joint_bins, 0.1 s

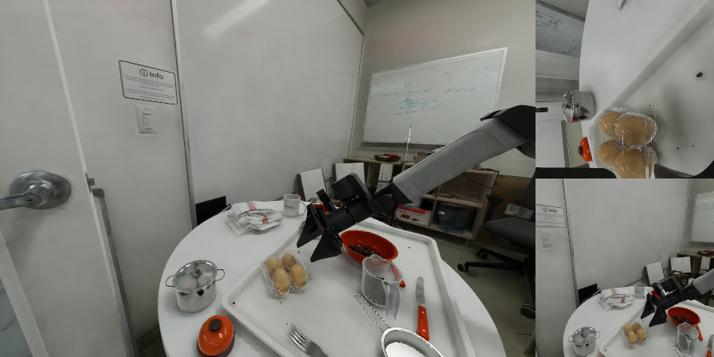R joints 5 147 100 7 -23 55, 591 147 96, 67 44 -59, -31 -56 -77, 70. Camera 411 535 400, 62 -74 -25, -76 -64 2

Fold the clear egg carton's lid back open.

128 128 128 128 128 128 240
